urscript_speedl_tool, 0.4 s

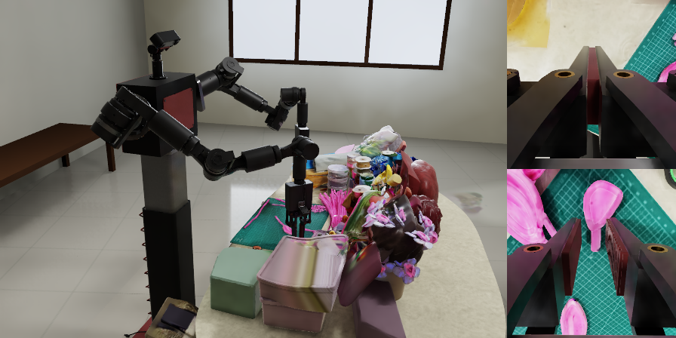R 162 856 1605, 1 100 -2, -92 0 -40, 20. L 213 779 2073, 1 100 -1, 17 -1 -99, 0. Camera 888, 0 34 94, 100 0 0

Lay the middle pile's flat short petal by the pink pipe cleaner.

speedl(in_tool([-0.006, -0.001, 0.000, -0.02, -0.01, 0.01]), a=5) # right
rq_move(191) # right
speedl(in_tool([0.000, 0.000, 0.000, 0.00, 0.00, 0.00]), a=5) # left
rq_move(255) # left
